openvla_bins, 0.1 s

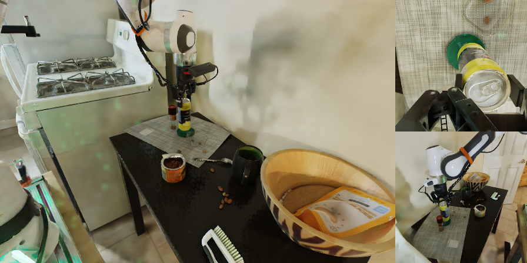R -58 -124 858, -4 86 52, -58 40 -71, 58. Camera 515, 4 -85 -53

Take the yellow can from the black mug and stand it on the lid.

128 129 129 128 128 128 51
